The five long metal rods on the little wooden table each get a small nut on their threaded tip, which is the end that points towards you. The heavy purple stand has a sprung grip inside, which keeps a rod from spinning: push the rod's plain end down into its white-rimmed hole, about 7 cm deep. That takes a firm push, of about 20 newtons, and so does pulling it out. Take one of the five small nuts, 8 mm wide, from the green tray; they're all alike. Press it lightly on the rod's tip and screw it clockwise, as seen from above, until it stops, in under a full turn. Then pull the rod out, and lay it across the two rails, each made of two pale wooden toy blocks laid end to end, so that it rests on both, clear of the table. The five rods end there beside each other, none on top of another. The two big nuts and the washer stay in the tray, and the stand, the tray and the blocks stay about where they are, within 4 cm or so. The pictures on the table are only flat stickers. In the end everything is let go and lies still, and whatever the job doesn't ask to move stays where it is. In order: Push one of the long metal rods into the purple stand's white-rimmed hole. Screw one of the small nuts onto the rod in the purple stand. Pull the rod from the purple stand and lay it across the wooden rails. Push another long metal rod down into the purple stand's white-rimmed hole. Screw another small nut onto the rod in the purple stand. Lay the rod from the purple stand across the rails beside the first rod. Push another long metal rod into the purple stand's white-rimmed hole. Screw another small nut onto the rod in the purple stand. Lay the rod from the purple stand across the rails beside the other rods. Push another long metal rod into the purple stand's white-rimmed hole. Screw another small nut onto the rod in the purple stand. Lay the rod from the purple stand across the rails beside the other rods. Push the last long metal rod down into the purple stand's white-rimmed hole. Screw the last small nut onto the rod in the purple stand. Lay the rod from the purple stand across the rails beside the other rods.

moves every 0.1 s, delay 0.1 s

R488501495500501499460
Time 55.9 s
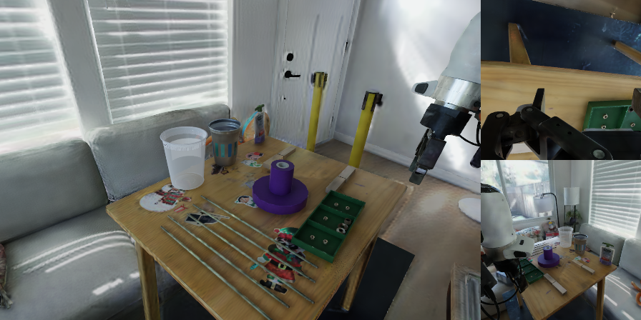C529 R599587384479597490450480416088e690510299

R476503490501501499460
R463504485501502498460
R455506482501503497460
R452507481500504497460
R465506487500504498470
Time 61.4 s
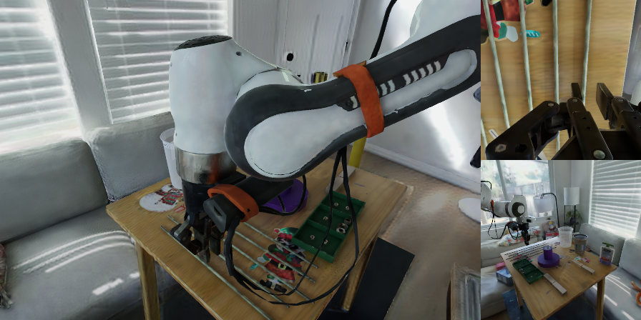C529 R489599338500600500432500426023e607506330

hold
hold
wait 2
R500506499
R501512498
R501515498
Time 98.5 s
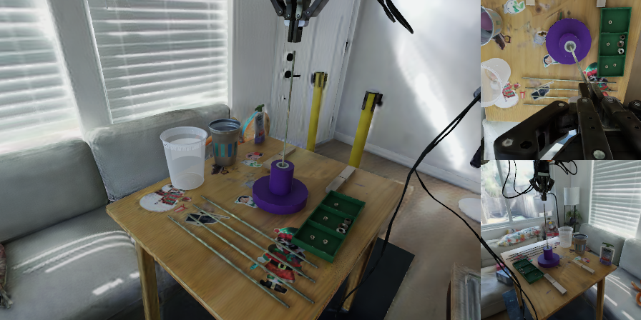C529 R526516393500600499579500438007e611507344

hold
R502503499
R503506499
R503506499
R503507499
R503506499
R503505498
R503504498
R503503498
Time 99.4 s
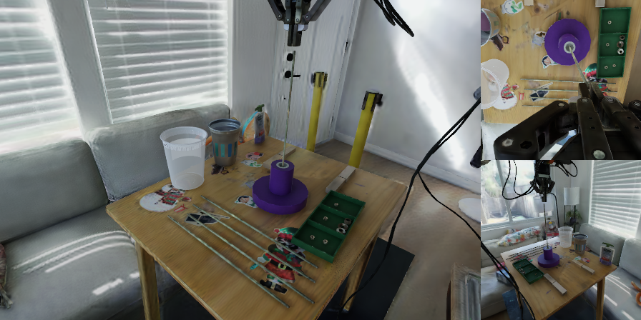C529 R526518393501600499579499438007e612506343

R503503498
R502503498
R503504498
R503507497
R502510498
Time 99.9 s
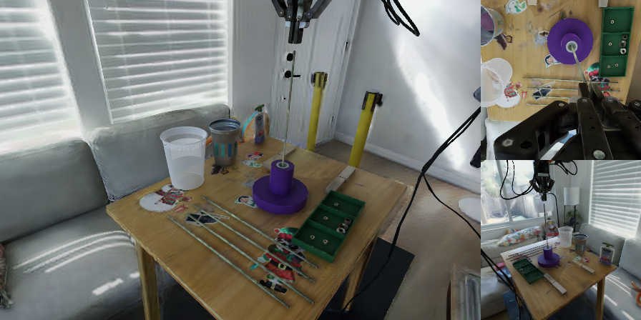C529 R527516393498600500579501438007e614505342

R500511499
R499508500
R499505501
R500501501
R501501501
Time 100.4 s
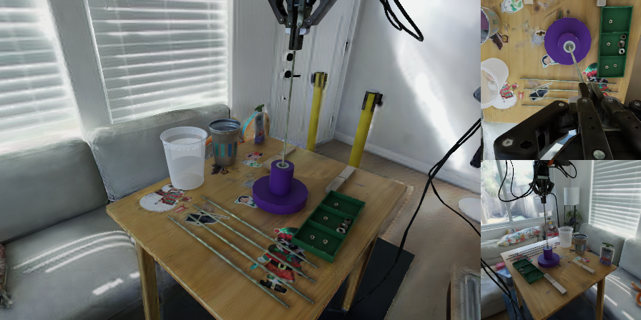C529 R527519393499600499579500438007e616504341

R500502501
R500502502
R499503502
R500503501
R500504501
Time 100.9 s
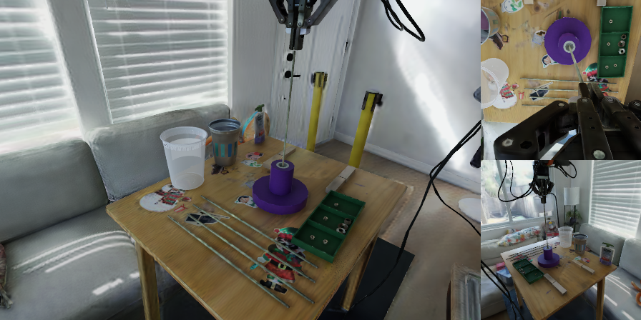C529 R527519393499600499579500438007e617503340

R500505501
R500506501
R500506501
R501504501
R501503501
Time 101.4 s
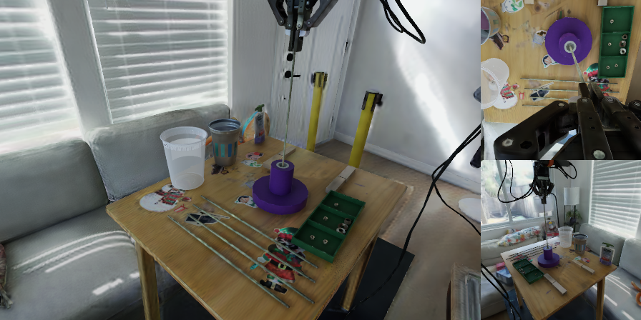C529 R527520393499600499579500438007e617503340

R501503500
R500503501
R500503500
R500503500
R500503500
R500503500
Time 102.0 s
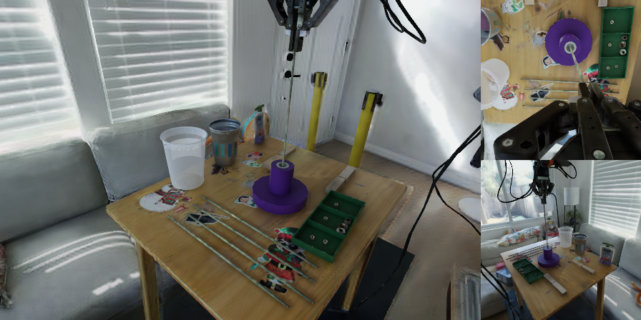C529 R527520393499600500579501438007e617503340

R500503500
R500503500
R500503500
R500503500
R500503500500524499493
R500503500500547499493
R500504500500565499493
R500504500500574500493
R500504500500578500493
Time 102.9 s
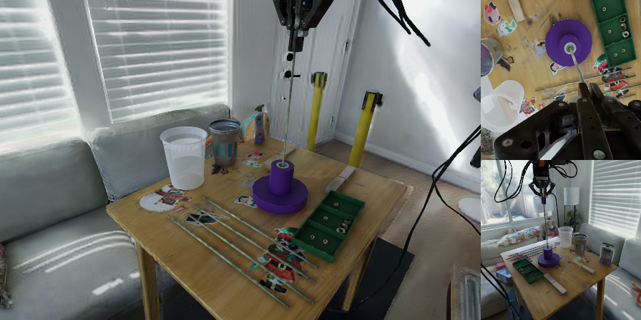C529 R527520393500600500539500408007e617503339

R500503500500578500493
R500503500500558500493
R500503500500559500493
R500503501500565501493
R499503500500573501493
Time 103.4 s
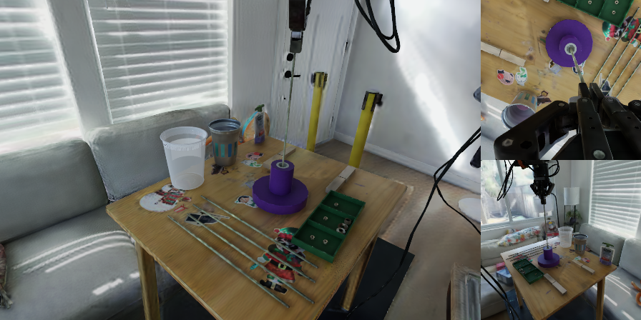C529 R527520393500600501466501406007e618503339

R499503500500578501493
R499503501499580500493
R499503501499579500493
R499503501499559500493
R498503500499559500493
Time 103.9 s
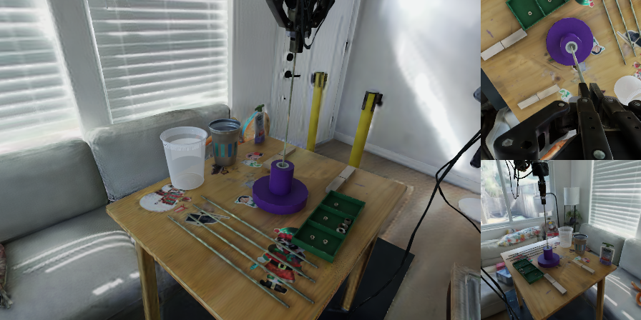C529 R527520393500600502405501470007e618502338

R498503500499565500493
R498503500499573500493
R497503499499577500493
R497503499498579500493
R497503499498580501493
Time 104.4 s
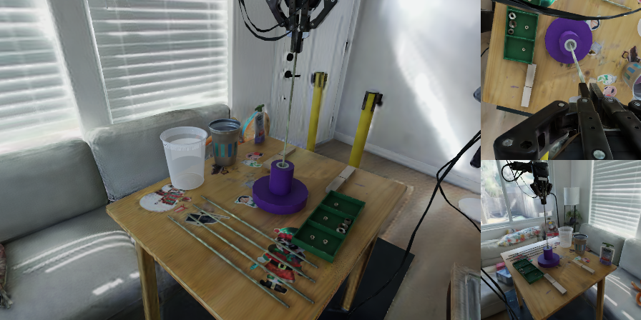C529 R527520393501600502414499551007e618502338

R497502499498579501493
R497503498497559501493
R496503498497559501493
R497503498497541500493
R497503498497527500493
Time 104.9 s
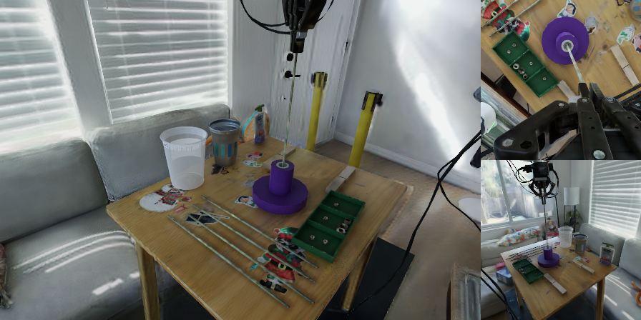C529 R527520393500600502485498599007e617502337

R497503498497514500493
R497503498497508500493
R497503498497505500493
R497503498497504500493
R497502498497503500493
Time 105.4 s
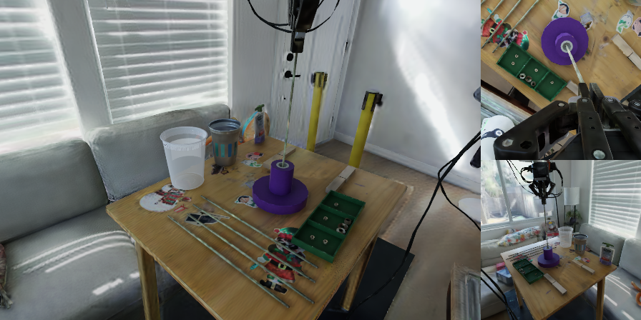C529 R527520393500600502494498600007e617502337

R497503498497503499493
R497503498497503499493
R497502498497503499493
R497502498497503499493
R497502498497503499493
R497502498497503499493
R497501498497503499521
R497500498497503499521
R497500498497503500519
R494495499499502501509
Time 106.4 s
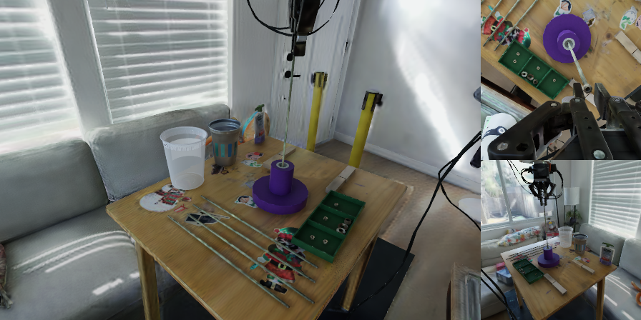C529 R528522393503600501496500600023e617503338

R495484498498500506500
R496475498496499510500
R501475503494496517500
R506478508492493521500
R511484511491491525500
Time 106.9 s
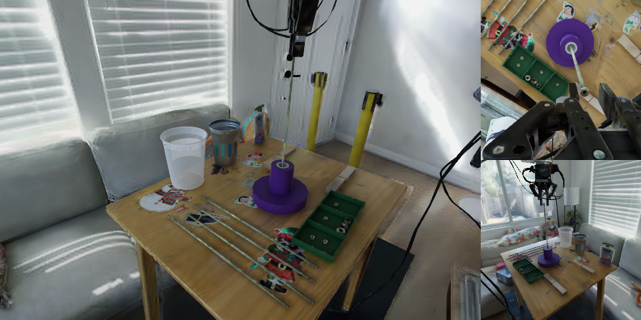C529 R527521394497600496495503600028e618502338

R514489510490489527500
R513497506490489528500
R513503505491489528500
R512512504491490528500
R510519502491490527500
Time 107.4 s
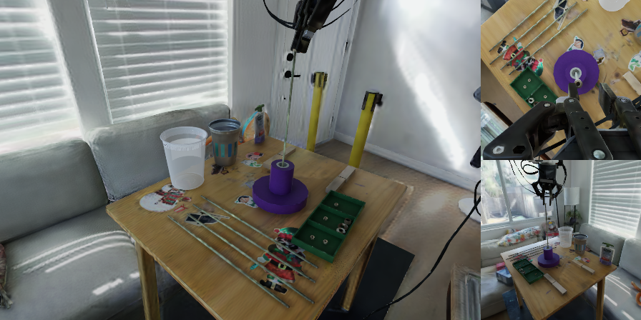C529 R529521397470594481481514597028e632498336

R508525502492490527500
R503524498491490527500
R500521494491490528500
R499517493491491528500
R499515495492491529500
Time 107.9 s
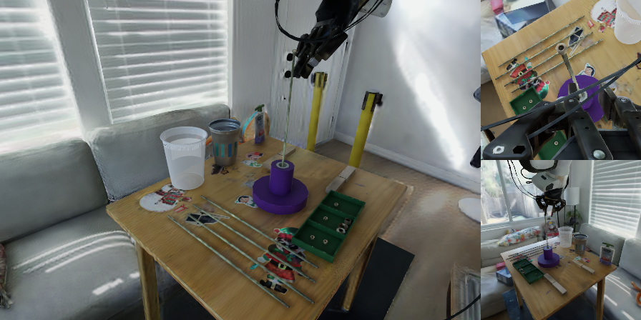C529 R531534399449578463465520591028e643496334

R500514496492492529500
R499513498493492529500
R499513499493493528500
R498513501493493528500
R498514502493492527500
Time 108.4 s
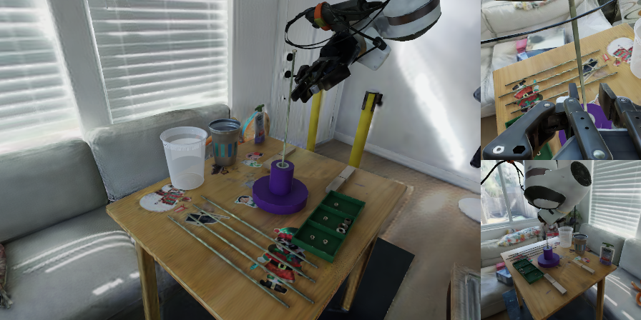C529 R531546396433550446447519583028e644496336

R497515504493491527500
R496516506493491526500
R494516507493492526500
R493516507494492525500
R493509508496494519500
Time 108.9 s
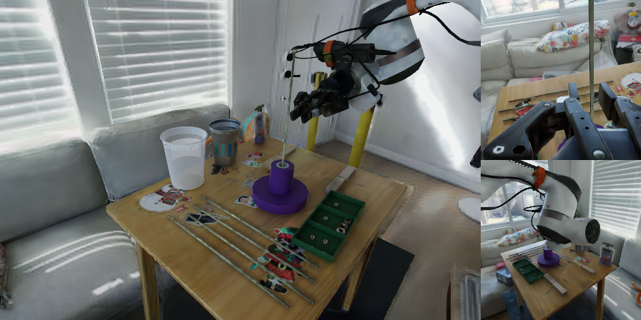C529 R532555394429524434435513575028e636498341

R490504506498496515500
R488498503499497513500
R488493501500497512500
R490490502500497510500
R490490503501498508500
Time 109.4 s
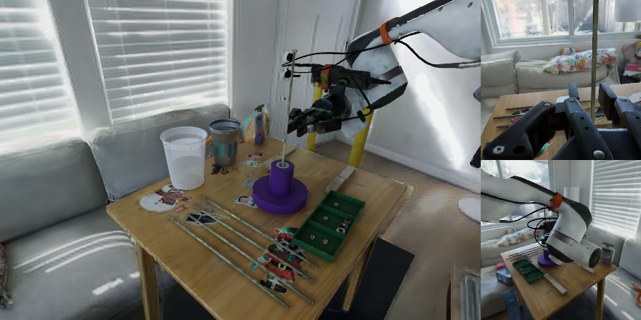C529 R530562392430508429430507571028e626502347

R490490503501498508500
R489490503501499508500
R489490502501498507500
R489492502501498507500
R491491504501499506500
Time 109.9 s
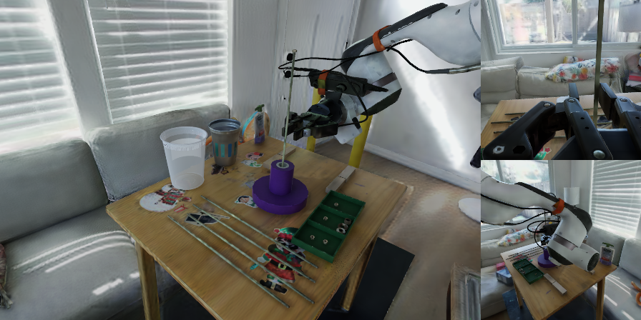C529 R528562390431503428428505569028e623503348

R492490506501500505500
R494488508502500505500
R495487508502500505500
R496487508502500504500
R495487508502500504500
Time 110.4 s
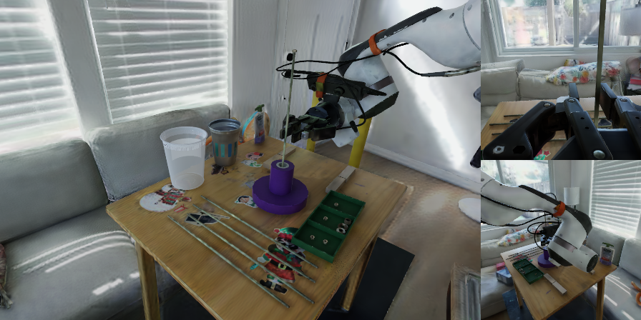C529 R527563389431501427427504569028e622504349

R496489507502500503500
R497493505
R498497503
hold
R499502500
